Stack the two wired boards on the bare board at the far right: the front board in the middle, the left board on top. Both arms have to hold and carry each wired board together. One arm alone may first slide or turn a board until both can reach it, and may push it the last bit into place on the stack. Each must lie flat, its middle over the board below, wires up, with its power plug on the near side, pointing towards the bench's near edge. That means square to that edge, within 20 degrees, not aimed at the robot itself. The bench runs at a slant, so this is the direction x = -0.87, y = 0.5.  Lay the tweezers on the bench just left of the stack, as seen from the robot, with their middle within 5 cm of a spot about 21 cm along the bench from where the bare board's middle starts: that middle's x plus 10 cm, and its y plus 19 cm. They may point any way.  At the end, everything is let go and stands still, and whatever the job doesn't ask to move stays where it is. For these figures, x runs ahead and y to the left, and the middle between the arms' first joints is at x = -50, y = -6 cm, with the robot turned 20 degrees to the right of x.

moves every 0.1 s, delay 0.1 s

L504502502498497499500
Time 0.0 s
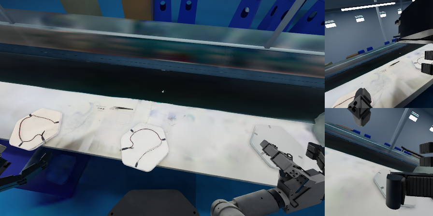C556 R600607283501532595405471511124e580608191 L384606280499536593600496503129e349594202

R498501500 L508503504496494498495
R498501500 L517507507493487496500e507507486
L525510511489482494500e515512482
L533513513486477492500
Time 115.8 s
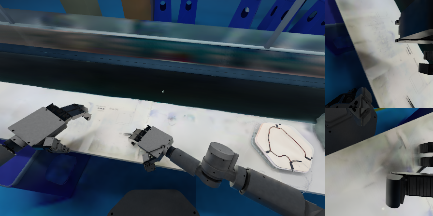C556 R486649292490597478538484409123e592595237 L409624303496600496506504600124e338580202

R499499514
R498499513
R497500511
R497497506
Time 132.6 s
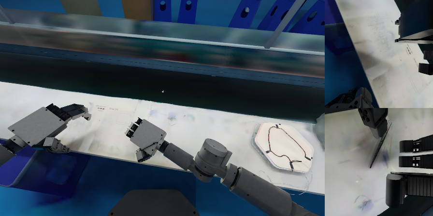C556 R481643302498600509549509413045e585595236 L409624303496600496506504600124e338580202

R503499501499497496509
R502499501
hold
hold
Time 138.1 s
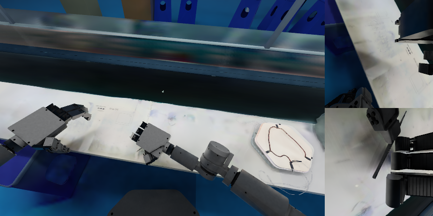C556 R484648302488598514550519415000e586599229 L409624303496600496506504600124e338580202

R533501502500504499500
R546501503499506500500
R552502503499506500500
R555501504500506499500
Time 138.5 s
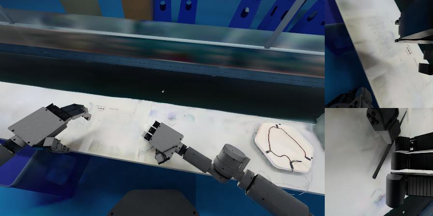C556 R501648303489598514544518412000e598601225 L409624303496600496506504600124e338580202

R556500504500507499500
R556500503500507500500
R555501503500506500500
R556501503500506500500
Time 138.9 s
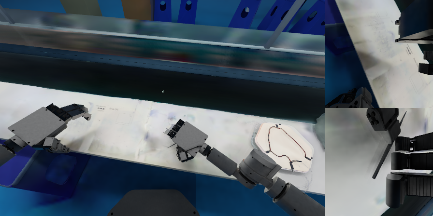C556 R525648305491598515535518408000e613601217 L409624303496600496506504600124e338580202

R555500504500507500500
R555500504500507499500
R555500503500506499500
R555500503500506500500
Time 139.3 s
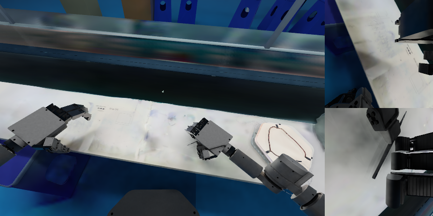C556 R548648308493598516525517405000e623599210 L409624303496600496506504600124e338580202

R555500503500506500500
R555500503500506500500
R553501504500506500500
R551502503500506500500
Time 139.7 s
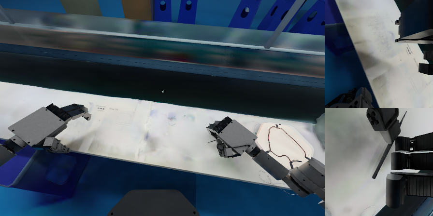C556 R572648310494598517516518403000e630596204 L409624303496600496506504600124e338580202

R538508502500505500500
R526514502500503500500
R511512501500501500514
R503510500500500500507e489506500
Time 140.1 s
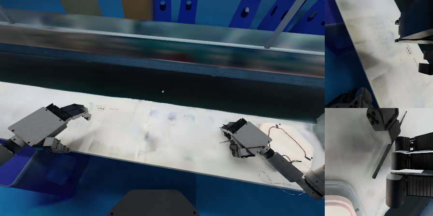C556 R584653310495599516511517402004e631596202 L409624303496600496506504600124e338580202

R500503500500500499513e494504499
R499496500499500498512
R500489500498500498521
R501484500497500498516
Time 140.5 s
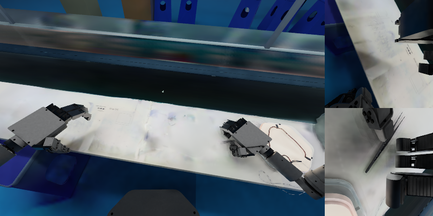C556 R584651311497599515512516402025e632595202 L409624303496600496506504600124e338580202

R499477499497500497517
R498471498497500496511
R497467494498500497507
R492463490
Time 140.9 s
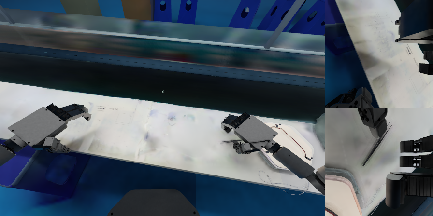C556 R583639310500599512512512401041e642587203 L409624303496600496506504600124e338580202

R490464488
R490464488
R492473491
R495484494
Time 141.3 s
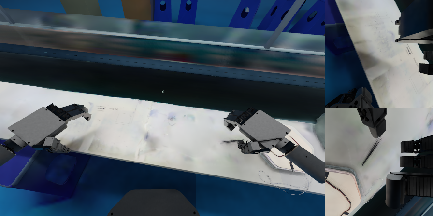C556 R578624305501599512512512401042e649580203 L409624303496600496506504600124e338580202

R498493497
R500498499e503495503
Re502496503
hold
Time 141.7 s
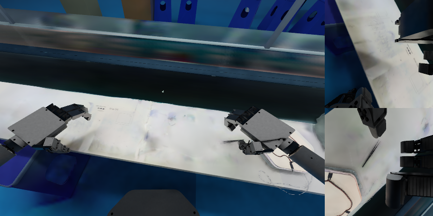C556 R577623304499599510512510401042e651578203 L409624303496600496506504600124e338580202

hold
hold
hold
hold
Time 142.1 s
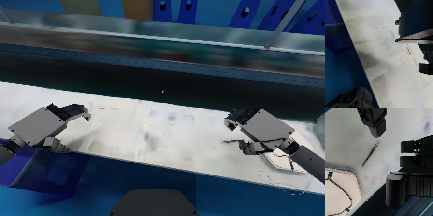C556 R578623304500599511512511401042e651577204 L409624303496600496506504600124e338580202

hold
hold
hold
hold
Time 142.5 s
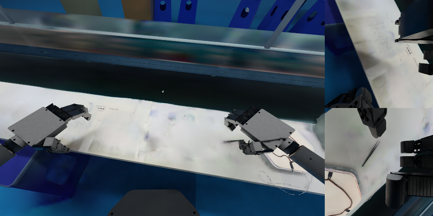C556 R578623304500599511512511401042e651577204 L409624303496600496506504600124e338580202

hold
hold
hold
hold
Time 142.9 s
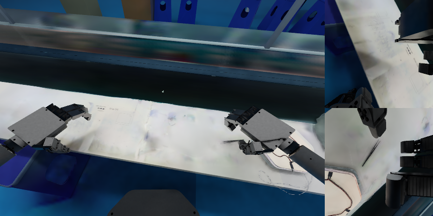C556 R578623304500599511512511401043e651577204 L409624303496600496506504600124e338580202

hold
hold
hold
hold
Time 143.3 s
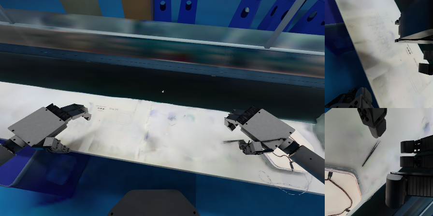C556 R578623304500599511512511401043e651577204 L409624303496600496506504600124e338580202

done
